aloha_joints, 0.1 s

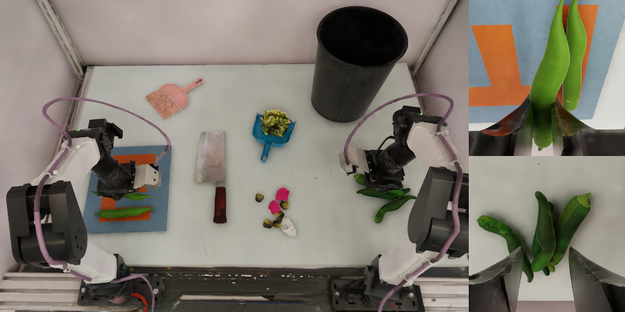R joints -10 93 65 -64 -15 -104, 276 -347 82, 1 26 -97, 100 5 3, 46. L joints 6 87 55 -60 10 95, 241 337 66, 0 -19 -98, -100 -3 1, 14. Camera -174 6 968, 51 3 -86, 2 -100 -2
[0.106, 1.525, 0.962, -1.041, 0.169, 1.653, 0.17, -0.182, 1.629, 1.132, -1.114, -0.257, -1.810, 0.55]

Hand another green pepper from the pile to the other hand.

[0.106, 1.525, 0.962, -1.041, 0.169, 1.653, 0.00, -0.184, 1.636, 1.133, -1.136, -0.252, -1.811, 0.56]
